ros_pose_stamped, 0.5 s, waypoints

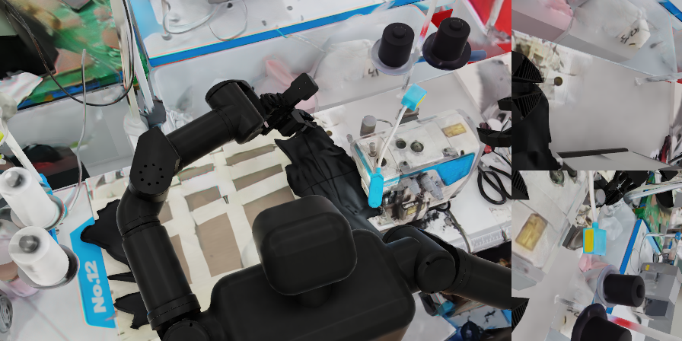R 265 -549 299, 72 39 -57, 48 -88 0, 94. L 488 -230 142, 16 -66 -73, -99 -14 -9, 10. Camera -251 197 1327, 48 -18 -86, -35 -94 0
right_pose: {position: {x: 0.2652, y: -0.5491, z: 0.2991}, orientation: {x: -0.859, y: -0.221, z: -0.448, w: 0.114}}
right_gripper: {position: 0.0944}
left_pose: {position: {x: 0.4881, y: -0.2295, z: 0.1422}, orientation: {x: 0.692, y: -0.622, z: 0.301, w: 0.209}}
left_gripper: {position: 0.0096}

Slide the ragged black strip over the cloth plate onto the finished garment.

left_pose: {position: {x: 0.5064, y: -0.2330, z: 0.1488}, orientation: {x: 0.686, y: -0.624, z: 0.324, w: 0.184}}
left_gripper: {position: 0.0000}
